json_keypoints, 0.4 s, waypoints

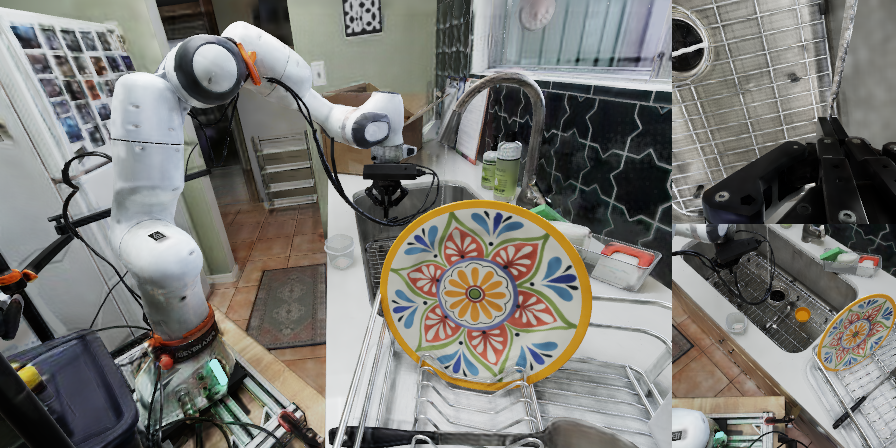R 603 -87 265, -3 5 -100, -53 85 6, 3. Camera -124 -642 697, 61 66 -44, 69 -72 -12
{"arm": {"points": [606.0, -93.0, 384.6, 609.0, -96.7, 264.1, 596.7, -77.1, 265.4]}}

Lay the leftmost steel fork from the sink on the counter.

{"arm": {"points": [534.6, -2.0, 454.8, 541.4, -7.3, 334.6, 526.6, 6.1, 334.9]}}
